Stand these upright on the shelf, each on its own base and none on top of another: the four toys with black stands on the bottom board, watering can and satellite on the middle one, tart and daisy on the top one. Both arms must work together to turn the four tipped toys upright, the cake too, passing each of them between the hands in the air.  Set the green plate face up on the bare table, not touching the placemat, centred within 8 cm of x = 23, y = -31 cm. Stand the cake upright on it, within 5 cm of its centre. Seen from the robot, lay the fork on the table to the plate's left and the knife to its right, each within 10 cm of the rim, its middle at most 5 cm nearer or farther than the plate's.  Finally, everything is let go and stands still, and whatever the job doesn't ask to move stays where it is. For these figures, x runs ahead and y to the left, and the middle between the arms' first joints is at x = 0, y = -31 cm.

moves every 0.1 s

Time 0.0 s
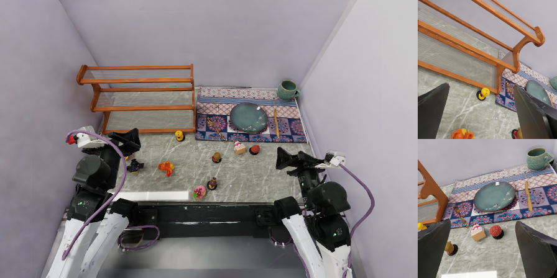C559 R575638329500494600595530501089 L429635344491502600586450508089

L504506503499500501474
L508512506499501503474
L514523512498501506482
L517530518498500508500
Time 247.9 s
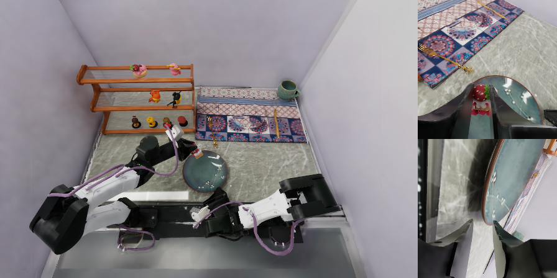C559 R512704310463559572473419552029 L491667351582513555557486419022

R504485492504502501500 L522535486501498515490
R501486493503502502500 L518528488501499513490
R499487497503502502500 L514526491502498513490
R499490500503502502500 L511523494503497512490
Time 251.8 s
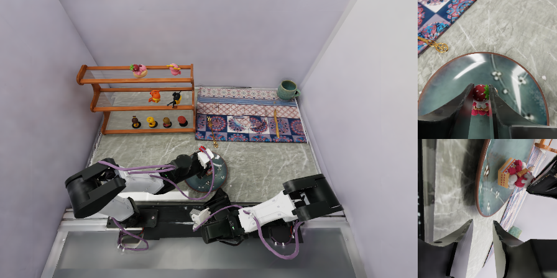C559 R513700308463556575475417550029 L508692341577534554556504417022

L495507497
L495506497
L494507496
L494507496
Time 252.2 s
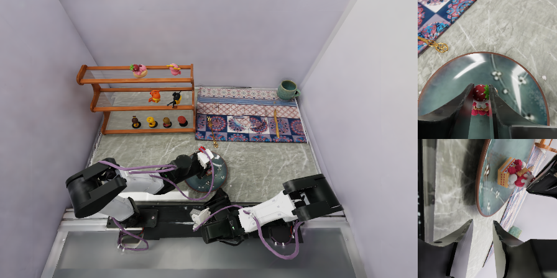C559 R513700308464556575475417550029 L507692340577534554556504417022

L495506497
L497503498
L498502499
L498502499
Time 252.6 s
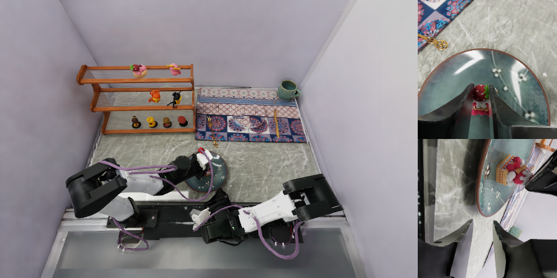C559 R513700308464556574475417550029 L507693340577534554556504417022

L499502499
L499502499
L499502499
L499502499
L499502499
L499502500
L499502500
L499502499
L499502499499500501533
L499502500499500501533
L499502500499500501530
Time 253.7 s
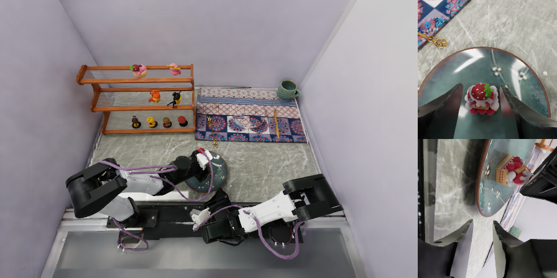C559 R513700308464556574475417550029 L506694340576535554556504417053

hold
L501498500
L501497500
L501497501
L500495500
L499492499
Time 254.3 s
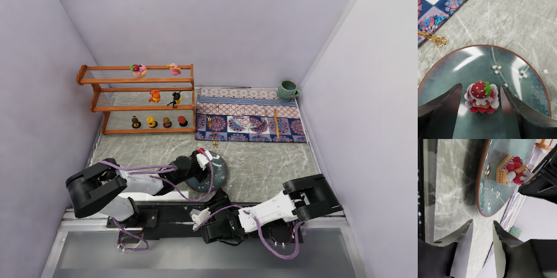C559 R513700308464556574475417550029 L506694339576536554556504417054

R508499507499503502500 L496487496
R516498515498506504500 L493483494
R526496524496510507500 L489485491
R529491530494514510500 L486489489
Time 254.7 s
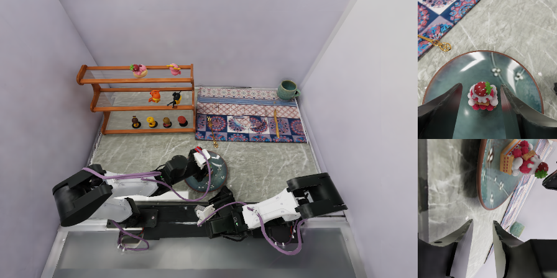C559 R520701313468557576477418552029 L504687338577532554556504417054

R528489531494515513500 L483496488
R517492521495510510500 L487502491498500503500
R519495520495510509500 L487501490498500503500
R520495523494510509500 L485500489498500503500
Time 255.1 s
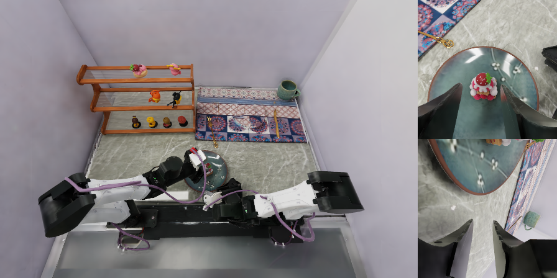C559 R527699319473558577490419558029 L501684336577533554556504417054

R525494529494513510500 L483498487498500503500
R526493532494514511500 L485496489
R523495531493514511500 L488500490498500503500
R519497527494511510500 L490507492497500504500
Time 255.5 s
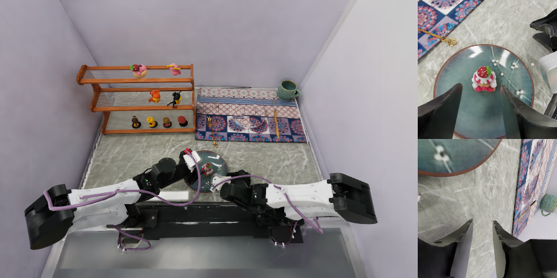C559 R538698331483561577510423563029 L497680333578532555556504417054

R518497529493512511500 L493510494497500504500
R517498530493512512500 L495509496498500503500
R512497527494510511500 L498508498
R511496529495510512500 L498506498
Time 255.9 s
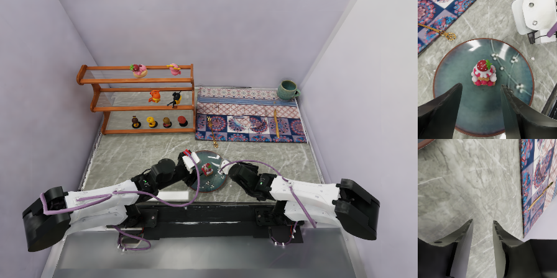C559 R547699338492566575525429565029 L495681332577534554556504417054

R509493532495510513500 L499504499
R506491531496509513500 L499504499
R507489536497511514500 L500503499
R505488538497511515500 L500503499
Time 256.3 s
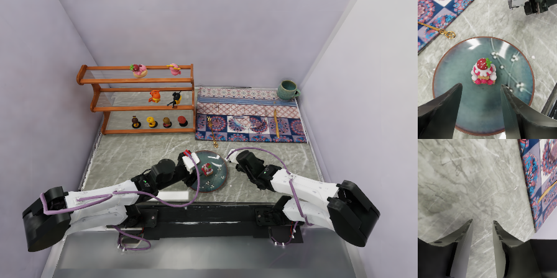C559 R555701346499572569540437566029 L495682332577535554556504417054

R502487535498509514500
R506486539498511514500
R507487541498511514500
R506487538499510512500
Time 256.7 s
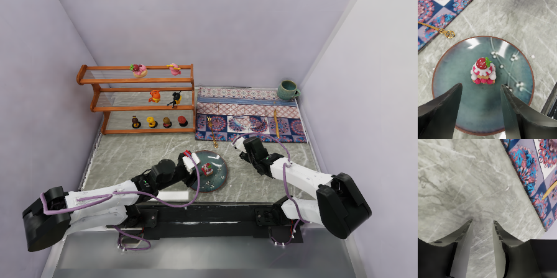C559 R561700355503577564556446563029 L495682331577535554556505417054

R512488539498512512500
R512489538498513513500
R510489535498512512500
R515490536497514512500
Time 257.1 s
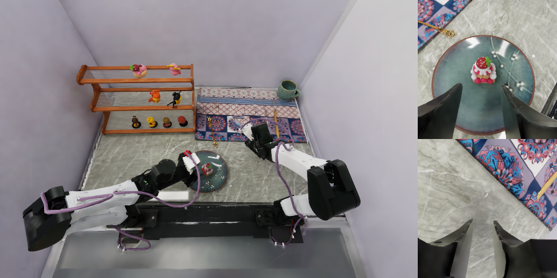C559 R567700365506580560568453556029 L495683331577535554556505417054

R516491536496515513500
R514491532497513512500
R518492534496515512500
R517492533495516512500
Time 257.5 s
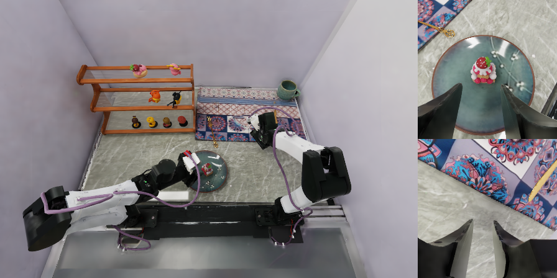C559 R574700374507584554579462548029 L495683331577535554556505417054

R514492531496514511500
R519492532496516511500
R519493530495517512500
R516493528495515511500
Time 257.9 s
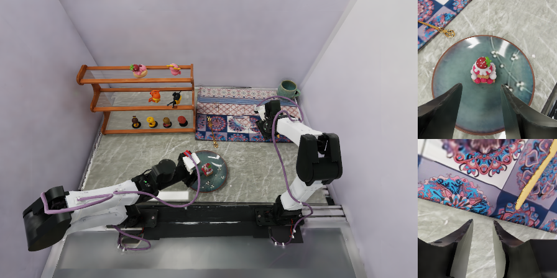C559 R580700384509588548588471537029 L495683331577535554556505417054

R519493531495517512500
R520493529494517512500
R517492526495515511500
R520493527495517511500
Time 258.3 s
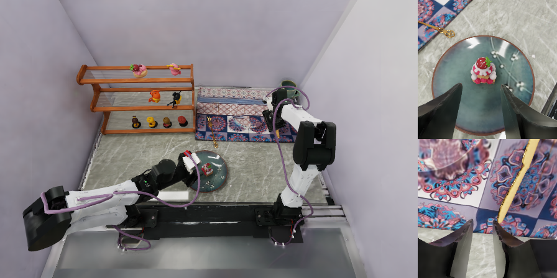C559 R587700394509591541595480524029 L495683331577535554556505417054

R520494525493518511500
R517493524494516511500
R517494522494515510500
R514494514494514510500
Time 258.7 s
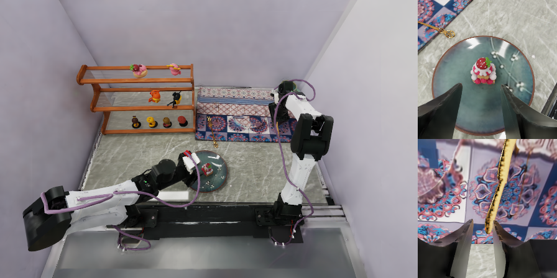C559 R594700403508593535599488511029 L495683332577535554556505417054

R511493514495513509500
R510493512496511508500
R508494508496510507500
R505493504497507506500
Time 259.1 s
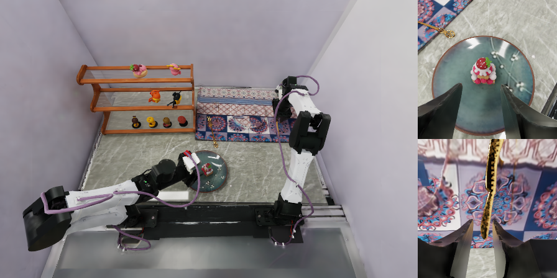C559 R597700407506595531600493503029 L495683331577535554556505417054

R504493503498506505500
R504493503498506505500
R506492507499506505500
R507493509499507505500
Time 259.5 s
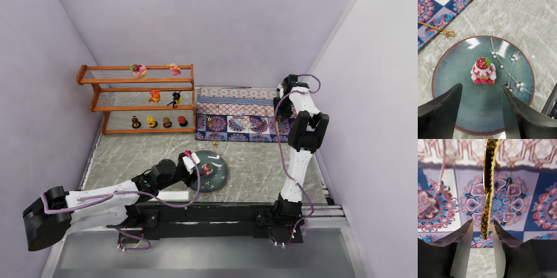C559 R598700409505596527600495498029 L495683331577535554556504417054

R508494507499507505500
R506494504499506505500
R503493501499505504500
R502492500500504503500
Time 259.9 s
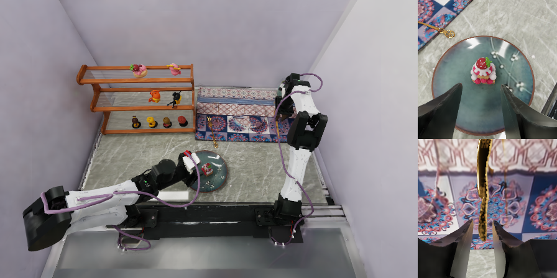C559 R600700410504597525600497495029 L495683331577535554556504417054

R501492501501503503500
R501492502502502503500
R501492503502502502500
R502493503502502502500
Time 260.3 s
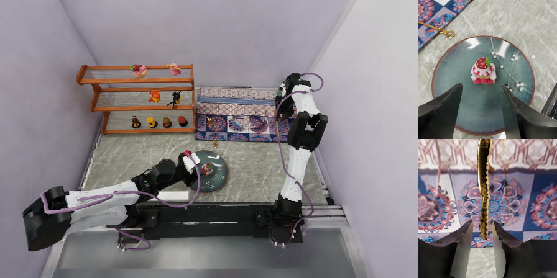C559 R600699410503597525600498494029 L495683331577535554556504417054

R501495502
hold
hold
hold
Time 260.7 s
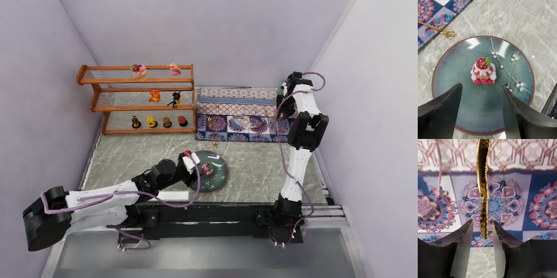C559 R600698411502596526600500492029 L495683331577535554556504417054

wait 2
R500506499
R500512498
R501520498
R501523499501501500500
R502519503503501499500
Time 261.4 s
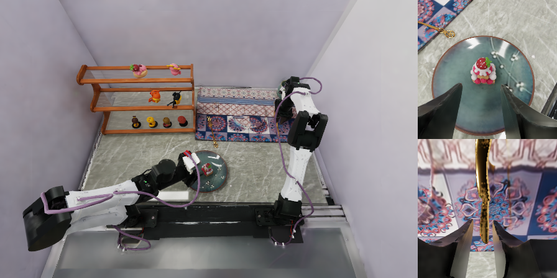C559 R600704408502597522600500492029 L495683331577535554556504417054

R503513506504501499500
R504507508505501499500
R504505508505501498500
R503507505504501499500
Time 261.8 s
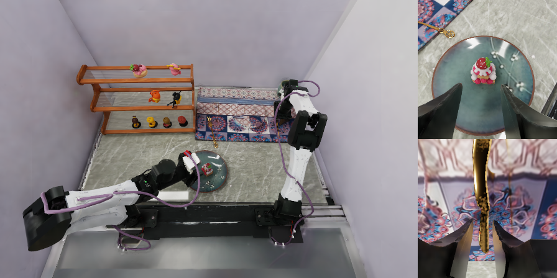C559 R600709409502597523600500491029 L495683331577535554556504417054

R503507503503501499500
R503504504503501499500
R503503505503500499500
R503504505503500499500
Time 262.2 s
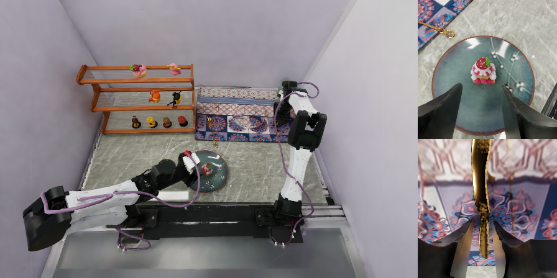C559 R600711409502597524600500491029 L495683331577535554556504417054

R503504503
R502504502
R502504501
R502504501
R502504501
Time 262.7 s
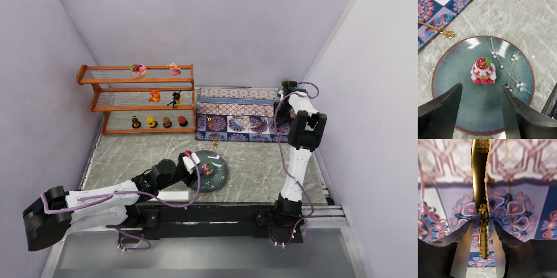C559 R600711409502597525600500491029 L495683331577535554556504417054

R502504501
R502504501
R502504501
R502504501
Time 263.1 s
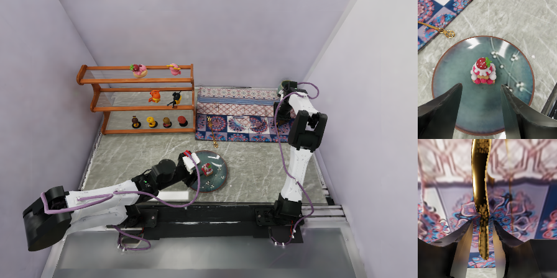C559 R600711409502597526600500491029 L495683331577535554556504417054

R502504501
R502504501
R502504501
R502504501
R502503501
R502502501
R502502501501500499472
R502502501500500499472
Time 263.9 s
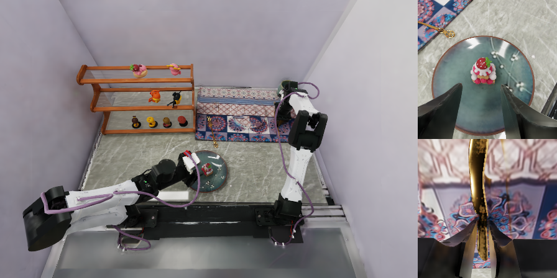C559 R601711409503597526600499491018 L495683331577535554556504417054

R500502501500500500483
R498502501500500500486
R498502501500500500486
R498502500500500500486
R498495500
R498488500
R496479496
R493470492500500501490
R484469482500500503490
R476468471500500505490
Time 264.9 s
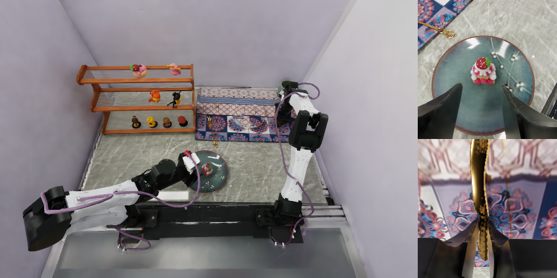C559 R601711408503597525600500490015 L495683331577535554556504417054

R469468463501499506490
R465468467503499506490
R463471474506498506490
R463473477507499507490
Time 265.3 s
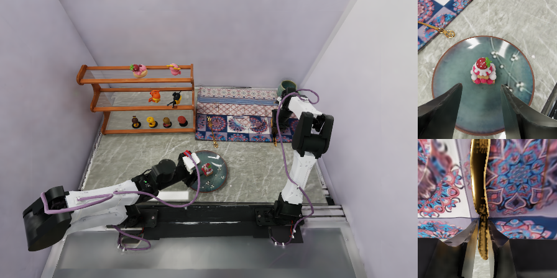C559 R592708394497598520599505490016 L495683331577535554556504417054

R464476475506500503490
R465476475506501500490
R470477480506501497490
R471479480505501496490
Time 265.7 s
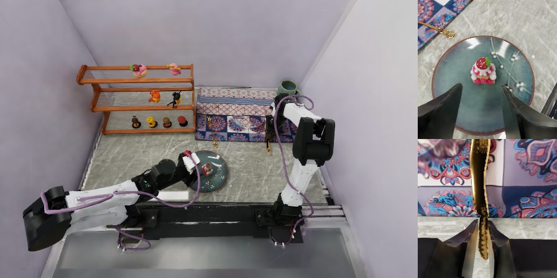C559 R581706383494598520599508491016 L495683331577535554556504417054

R474481479505501495490
R473484473504501494490
R480484480504501494490
R479484481505501495490
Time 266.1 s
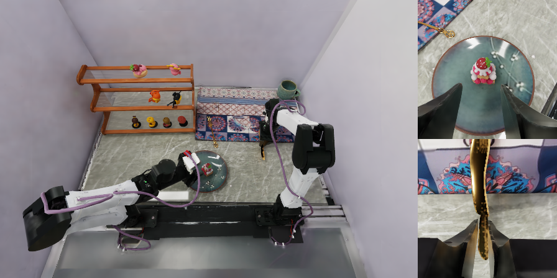C559 R572705373498598520600504493016 L495683331577535554556504417054

R478485481506500496490
R474488473505499497490
R478487479505499498490
R477486481505499498490
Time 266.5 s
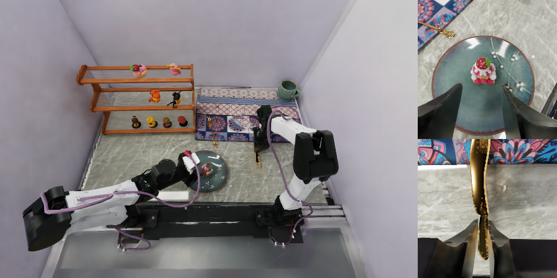C559 R564705365499598520600502495016 L495683331577535554556504417054

R478487480505500498490
R473489473505499498490
R477489477504499499490
R478489478505500499490
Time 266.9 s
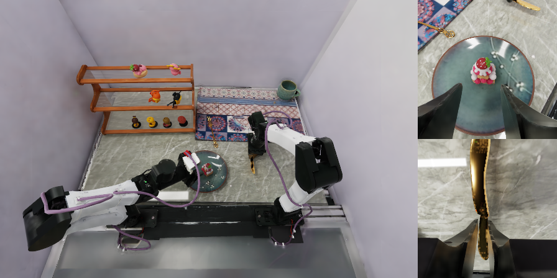C559 R556705356498598521600502499016 L495683331577535554556504417054

R478490479505501499490
R474491472504500498490
R477490478504499498490
R477490478504500498490
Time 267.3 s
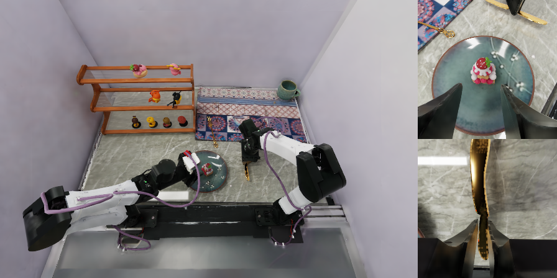C559 R548705347498597523600502502016 L495683331577535554556504417054

R479492476504501498490
R477493472503501498490
R479492475503500499490
R484495482503502499490
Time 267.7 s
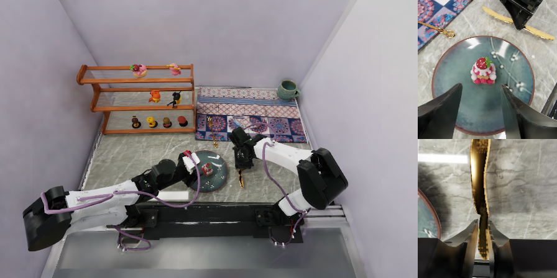C559 R539705339497597523600502505016 L495683331577535554556504417054

R490499485503502498490
R492501487503502498490
R493500491504501498490
R496500498504502499490
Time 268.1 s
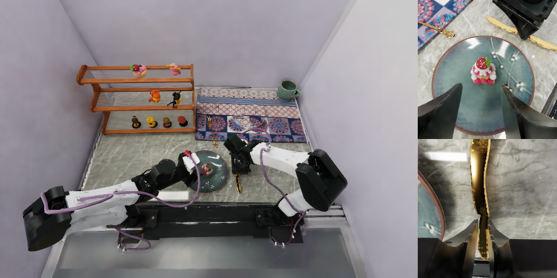C559 R537708334498597522600501505016 L495683331577535554556504417054

R498501502504502499490
R500502504504502499490
R501504504503501498490
R501504504503500498490
